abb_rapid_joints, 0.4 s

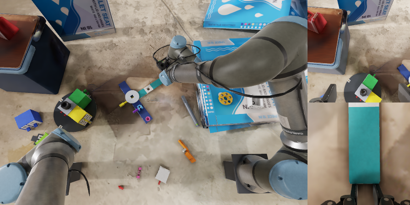R joints -51 -145 -90 -35 99 -87, 581 -92 16, -10 14 -98, 81 58 0, 26. L joints -45 -53 -111 -86 71 40, 370 506 609, 49 -1 -87, 2 -100 2, 87. Camera 75 7 945, 33 -1 -94, -1 -100 1
T_ROB_R: MoveAbsJ [-50.9,-145.4,-89.7,-35.2,98.6,-86.7], vmax, fine, tool0;
T_ROB_R: g_MoveTo 25.7;
T_ROB_L: MoveAbsJ [-44.6,-53.0,-110.8,-85.7,71.1,40.0], vmax, fine, tool0;
T_ROB_L: g_MoveTo 87.4;

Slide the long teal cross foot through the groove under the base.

T_ROB_R: MoveAbsJ [-50.5,-145.5,-89.6,-35.2,98.7,-86.2], vmax, fine, tool0;
T_ROB_R: g_MoveTo 25.0;
